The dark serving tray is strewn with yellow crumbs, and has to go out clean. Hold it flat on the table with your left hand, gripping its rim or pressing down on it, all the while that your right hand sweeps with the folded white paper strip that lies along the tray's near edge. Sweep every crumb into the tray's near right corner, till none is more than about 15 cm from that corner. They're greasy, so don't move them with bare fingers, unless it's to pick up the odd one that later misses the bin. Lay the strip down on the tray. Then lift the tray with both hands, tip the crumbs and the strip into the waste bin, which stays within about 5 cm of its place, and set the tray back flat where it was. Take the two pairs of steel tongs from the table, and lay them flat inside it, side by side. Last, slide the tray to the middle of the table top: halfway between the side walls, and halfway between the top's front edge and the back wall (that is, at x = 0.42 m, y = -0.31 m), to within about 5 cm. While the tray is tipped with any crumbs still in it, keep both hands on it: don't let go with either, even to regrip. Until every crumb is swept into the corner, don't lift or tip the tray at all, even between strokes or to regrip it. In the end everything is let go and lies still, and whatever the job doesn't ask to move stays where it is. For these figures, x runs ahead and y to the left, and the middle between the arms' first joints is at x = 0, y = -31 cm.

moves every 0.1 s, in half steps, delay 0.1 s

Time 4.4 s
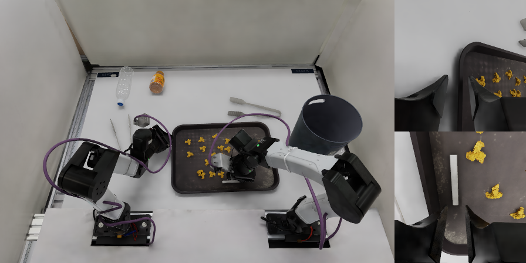C559 R536726335466594498496501600025 L464723382529547583579439506034

L502494504
hold
hold
hold
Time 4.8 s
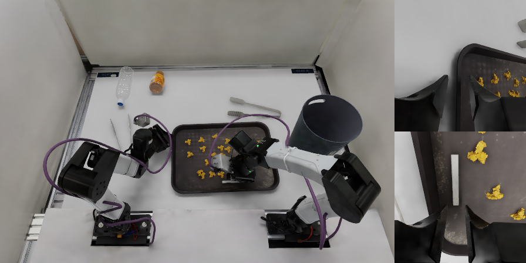C559 R536726335466594498495501600025 L464722382529547584579439506034

R501504497 L503504501500500500495
R501508497 L505510502500500500495
R503510497 L507514501
R502510499 L509514500499500498495
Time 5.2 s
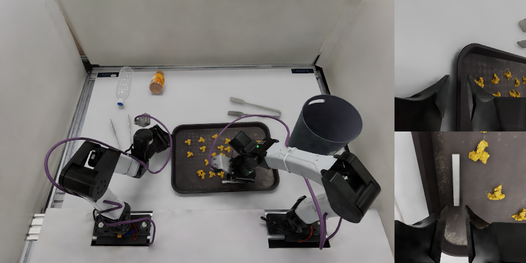C559 R536727335467594497495501600025 L464724382529547583580440506029

R498510501 L508510503501500497495
R499510503 L505504502
R497512503
R499510503
